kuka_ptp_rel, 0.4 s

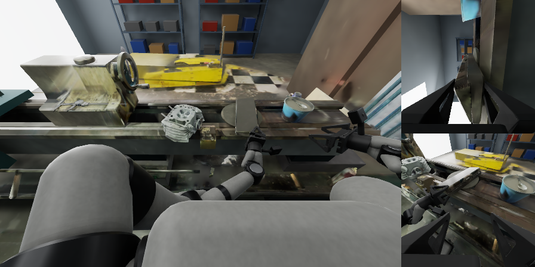R joints 32 37 61 -132 31 39 -65, 435 -400 139, 79 45 -42, 50 -87 0, 86. L joints 4 -16 -55 -67 -92 39 11, 537 -209 39, 96 -29 1, 1 1 -100, 52. Torso joints 704. Base. Camera 64 59 518, 70 0 -72, 0 -100 0

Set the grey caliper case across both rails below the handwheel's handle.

R: GRIP(86.5)
L: PTP_REL {A1 0.11, A2 1.37, A3 -0.93, A4 -2.98, A5 0.33, A6 0.70, A7 -1.89}
L: GRIP(11.0)
